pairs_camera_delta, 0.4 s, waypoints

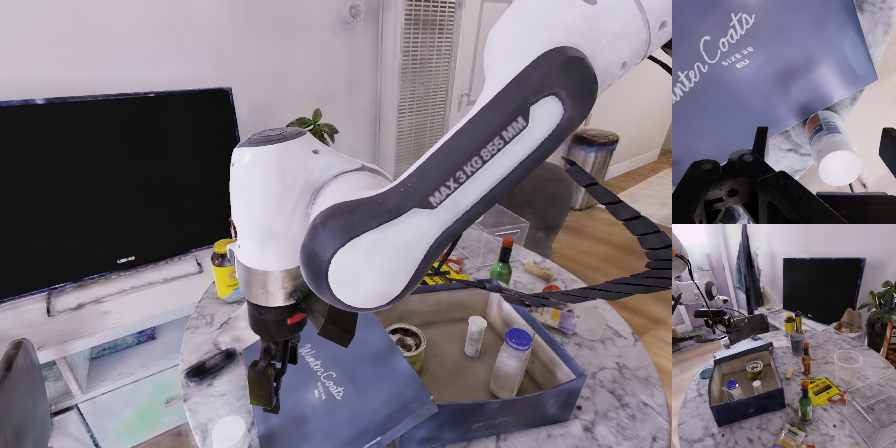R -76 223 487, -4 90 44, -19 43 -88, 78. Camera 583, -2 -90 -44

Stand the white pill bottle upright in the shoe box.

position x=-73 y=+16 z=-12 rotation rx=+1.1 ry=-4.9 rz=+0.6
